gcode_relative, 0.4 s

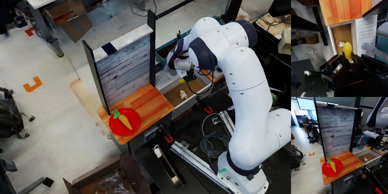R 535 -193 220, 2 -2 -100, 99 -15 3, 28. Camera -36 487 1414, 43 -29 -85, -56 -83 0

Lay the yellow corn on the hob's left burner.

G91 G1 X11.9 Y-114.5 Z-1.8 A-0.2 B-3.0 C3.7 S0.0
